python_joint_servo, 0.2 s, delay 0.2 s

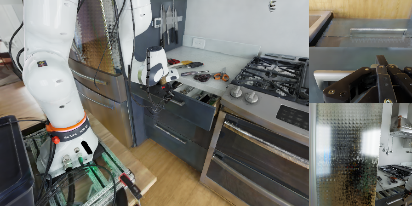R joints -10 23 3 -148 -19 188 5, 498 -22 -91, 28 2 -96, -9 100 -1, 0. Camera -57 -517 426, 55 60 -58, 73 -69 -2
arm.servo_j([-0.182, 0.393, 0.055, -2.576, -0.334, 3.279, 0.091])
arm.gripper.move(0.000)

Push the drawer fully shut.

arm.servo_j([-0.140, 0.546, 0.053, -2.342, -0.305, 3.295, 0.110])
